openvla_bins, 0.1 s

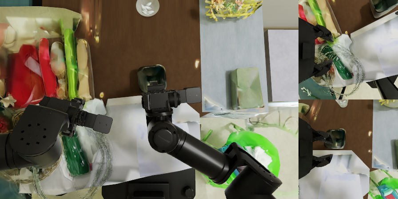R 18 -21 761, -3 -9 100, 10 99 10, 45. L -264 70 706, -18 17 97, -26 94 -22, 75. Camera 852, 0 -11 -99

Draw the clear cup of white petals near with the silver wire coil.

127 128 129 128 128 128 121 128 128 130 128 126 129 204
